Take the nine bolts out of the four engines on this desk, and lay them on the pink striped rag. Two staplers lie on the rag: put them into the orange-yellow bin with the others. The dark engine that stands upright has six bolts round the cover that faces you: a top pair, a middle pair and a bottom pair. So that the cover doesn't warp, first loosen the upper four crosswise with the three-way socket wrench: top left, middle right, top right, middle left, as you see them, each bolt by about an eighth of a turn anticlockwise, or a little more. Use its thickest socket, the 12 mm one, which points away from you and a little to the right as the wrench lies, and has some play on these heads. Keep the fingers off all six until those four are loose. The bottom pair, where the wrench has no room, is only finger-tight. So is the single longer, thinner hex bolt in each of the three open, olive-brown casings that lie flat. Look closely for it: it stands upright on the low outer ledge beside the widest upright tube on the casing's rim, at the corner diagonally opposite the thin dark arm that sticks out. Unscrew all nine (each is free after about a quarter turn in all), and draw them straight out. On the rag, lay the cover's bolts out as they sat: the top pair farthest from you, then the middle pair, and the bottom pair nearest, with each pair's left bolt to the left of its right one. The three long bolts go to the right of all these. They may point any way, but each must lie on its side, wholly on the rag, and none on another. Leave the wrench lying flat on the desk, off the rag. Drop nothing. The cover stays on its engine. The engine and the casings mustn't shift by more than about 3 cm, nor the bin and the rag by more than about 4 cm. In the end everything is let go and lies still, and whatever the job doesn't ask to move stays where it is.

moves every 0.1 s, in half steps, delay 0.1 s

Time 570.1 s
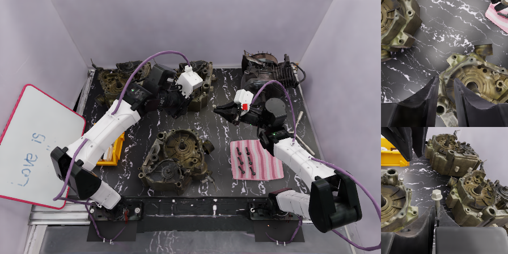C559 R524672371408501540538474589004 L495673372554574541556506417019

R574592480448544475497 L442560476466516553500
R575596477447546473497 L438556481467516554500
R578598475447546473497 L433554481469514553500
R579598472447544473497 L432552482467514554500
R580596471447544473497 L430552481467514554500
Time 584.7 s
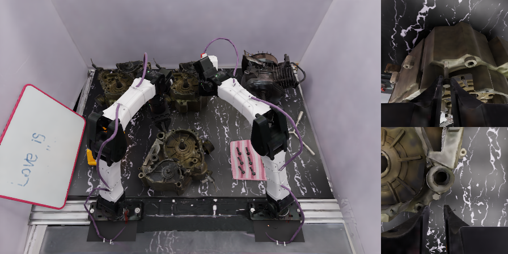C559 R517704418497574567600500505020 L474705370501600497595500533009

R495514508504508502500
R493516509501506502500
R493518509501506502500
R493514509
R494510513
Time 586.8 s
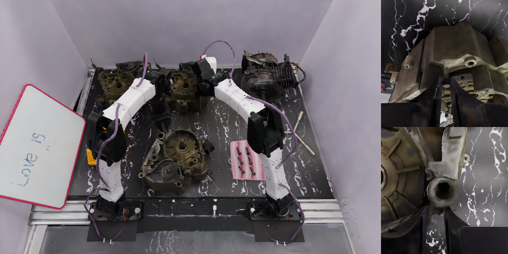C559 R516708422499573568600501500020 L474705370501600497595500533009

R501502495
R501502495
R502502496
R502502496
hold
hold
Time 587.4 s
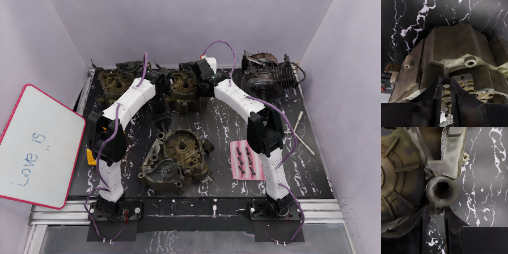C559 R516708422499573568600501500020 L474704370501600497595500533009

hold
R499500498500500500480
R499500498500500500480
R500500500500500500488
R500500500500500500492
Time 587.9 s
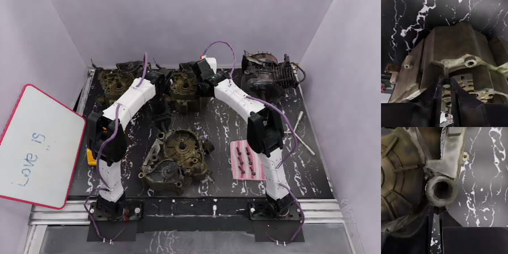C559 R516708422500573568600501500009 L474704370501600497595500533009

R500500500500500500492
R500500500500500500492
R500500500500492500492
R500500500500484500492
R497500499502470499492
R496500498500458500492
R496500498500450500492
R495500499500446500492
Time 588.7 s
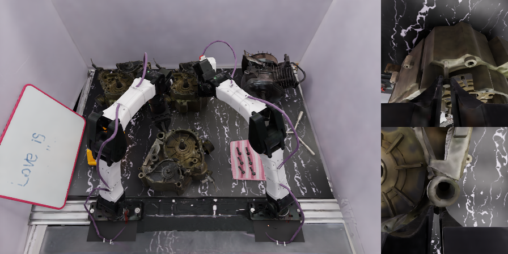C559 R516708422489573567599501515009 L474704370501600497595500533009

R495500496502444499492
R495500496502442499492
R495500496502442499492
R495500496502442499492
R495500496502448499492
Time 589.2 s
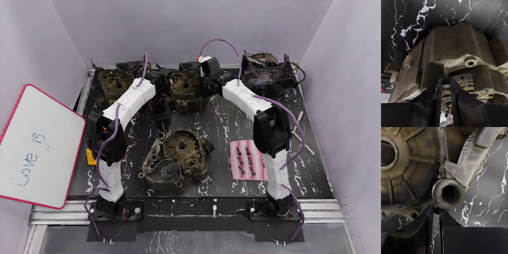C559 R516708421472574562592501540009 L474704370501600497595500533009

R495500496502452499492
R497500495502466499492
R497500495503476501492
R498500497503484501492
R499500498503488501492
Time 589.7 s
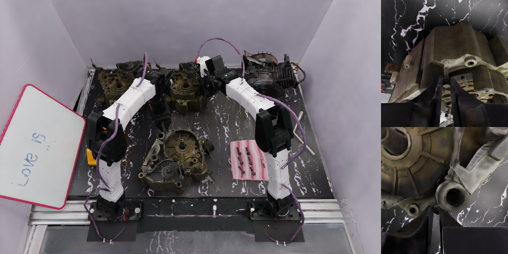C559 R515708421463574557584501554009 L474704370501600497595500533009

R499500498501490502492
R499500498501492502514
R499500498501494502512
R499500498501496502511
R501494502
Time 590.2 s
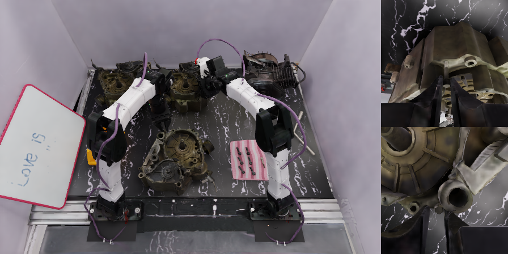C559 R516710420461575554582501557020 L474704370501600497595500533009

R497486506
R495484503
R496476498504510502500
R500466493503520501500
R506452487503536501500
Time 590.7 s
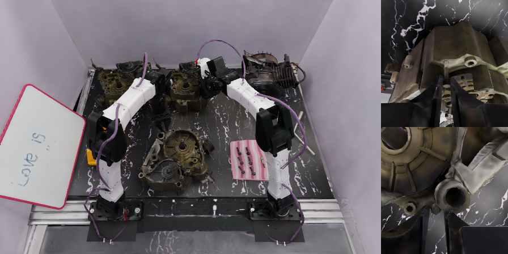C559 R516710421462574555583501556020 L474704370501600497595500533009

R509440481502548503500
R504448479501556502500
R500462481499560503500
R503480489498564501500
R507484496498568501500
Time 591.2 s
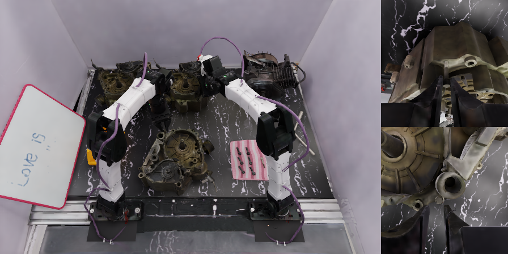C559 R516704418477573564594501533020 L474704370501600497595500533009

R507486500500570500500
R508498502499570498500
R509518499494570497500
R511532496491568496500
R515532494491562493500
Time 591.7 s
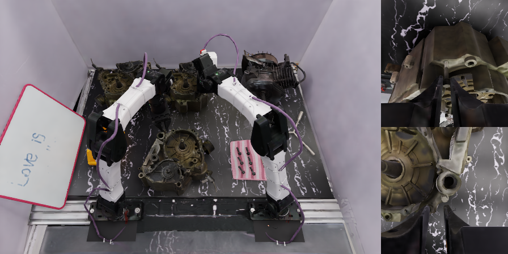C559 R514699420498572570600505499020 L474704370501600497595500533009

R517526490493556492500
R519520489495542491500
R517518490495528491500
R516520488495518491500
R512518493497514490500
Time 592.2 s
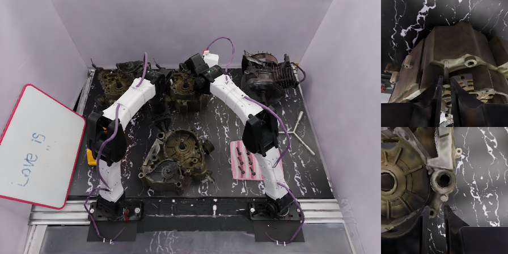C559 R515700419511573567598505479020 L474704370501600497595500533009

R510518497497510490500
R510516497498510489500
R507516496498506492500
R503512494499504494500
R502504496
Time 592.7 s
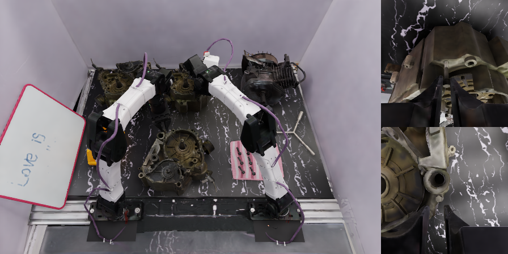C559 R516702419516573566597501475020 L474704370501600497595500533009

hold
hold
hold
R500508500
R500516500
R501524502
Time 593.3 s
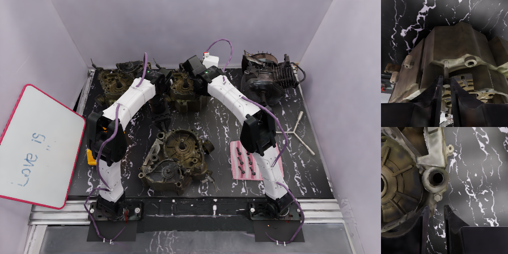C559 R517702419517573566597501474020 L474704370501600497595500533009

R499528503
R498516504
R498510508
R498510513
R500508512
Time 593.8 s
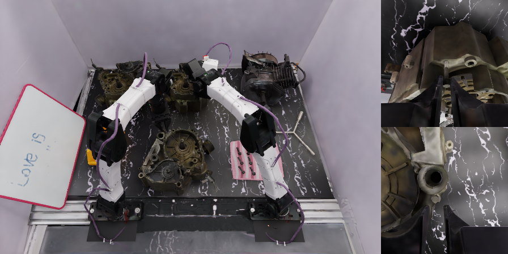C559 R517706419518574565597500474020 L474704370501600497595500533009

R503508512
R505510516
R505512516
R505516516
R505514516
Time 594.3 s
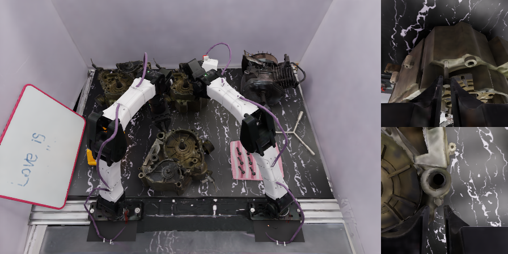C559 R516707420517573566597500474020 L474704370501600497595500533009

R505508516
R505504513
R503500512
R503500512
R503500512
R502500511
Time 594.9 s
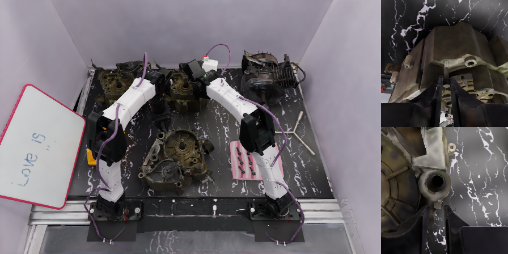C559 R517708420518573566596500474020 L474704370501600497595500533009

R500502507
R497502502
R495500499
R494502497
R495502496
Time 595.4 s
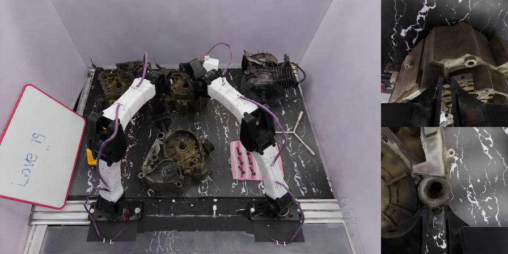C559 R517708422517573567597501474020 L474704370501600497595500533009

R498502497
hold
hold
hold
R501500497499500498480
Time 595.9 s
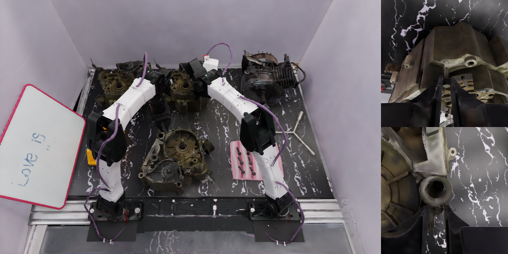C559 R517708422516573566597501475020 L474704370501600497595500533009

R501500497499500498480
R501500497499500498488
R502500499499500498492
R502500499499500498492
R502500499499500498492
R502500499499492498492
R502500499499482498492
